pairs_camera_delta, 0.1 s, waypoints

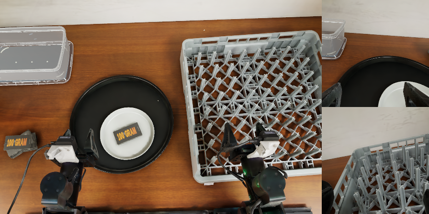R 230 56 745, -10 -89 45, 97 1 23, 93. L -233 77 763, 3 -86 52, 99 -3 -11, 65. Camera 900, -2 -37 -93

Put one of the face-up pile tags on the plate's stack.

L: position x=-47 y=-11 z=-6 rotation rx=-15.7 ry=+4.7 rz=-15.9 grip=-1
